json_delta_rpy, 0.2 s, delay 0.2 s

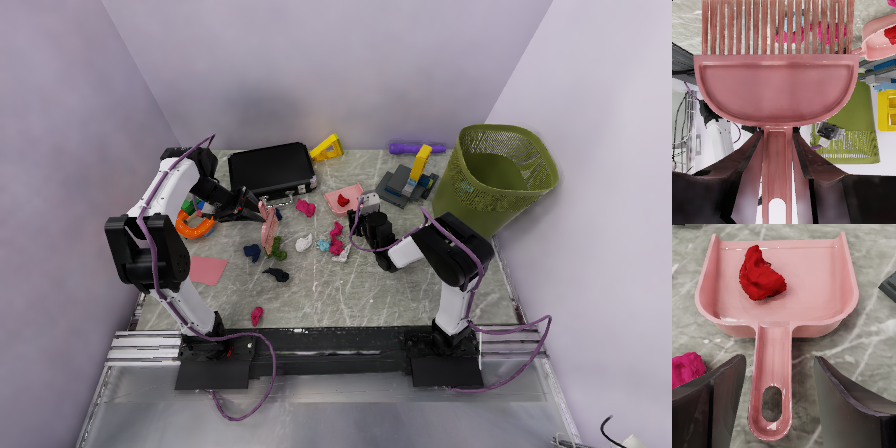R 400 -92 47, 91 29 -30, 31 -95 3, 52. L 308 193 189, -7 -58 -81, 99 -15 2, 22. Camera -122 7 858, 52 -3 -86, -2 -100 2

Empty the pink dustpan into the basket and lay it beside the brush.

{"right": {"position": {"x": 0.0, "y": -0.4, "z": -7.3}}, "left": {"grip": 0.00}}
